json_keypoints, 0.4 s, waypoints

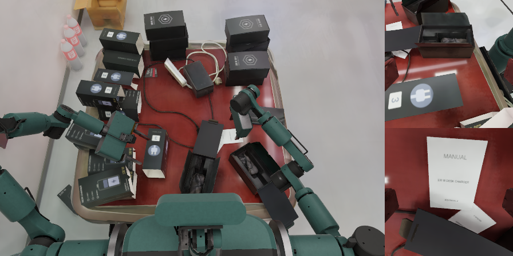R 525 -172 75, 1 10 -99, -99 -14 -3, 86. L 359 186 247, -20 -74 -64, -96 27 0, 86. Camera -38 11 1183, 46 0 -89, -2 -100 -1
{"right": {"points": [523.6, -184.6, 194.4, 577.5, -164.9, 76.5, 472.9, -179.8, 73.6]}, "left": {"points": [383.7, 275.3, 324.2, 308.5, 200.5, 247.1, 410.3, 172.4, 247.4]}}

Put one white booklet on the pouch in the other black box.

{"right": {"points": [522.4, -182.8, 130.9, 574.3, -166.9, 11.5, 468.9, -176.4, 11.3]}, "left": {"points": [383.8, 275.1, 324.2, 308.5, 200.3, 247.1, 410.5, 172.2, 247.4]}}
